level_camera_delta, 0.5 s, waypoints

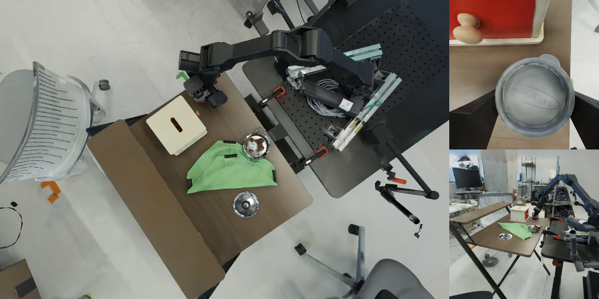R -87 945 250, -29 93 -24, -58 3 81, 62. Camera 985, 0 100 4, 100 0 0

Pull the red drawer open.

R499500501500500500523
